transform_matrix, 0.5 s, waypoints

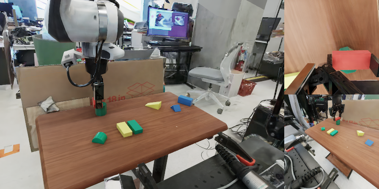R 686 142 48, 0 0 -100, 98 -18 0, 60. Camera 121 301 339, 78 -47 -40, -49 -87 8
matrix: 0.179 0.984 0.001 0.686 0.984 -0.179 0.003 0.142 0.003 0.000 -1.000 0.048; gripper: 0.060

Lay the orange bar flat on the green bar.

matrix: 0.146 0.989 -0.002 0.659 0.989 -0.146 0.000 0.126 0.000 -0.002 -1.000 0.072; gripper: 0.019
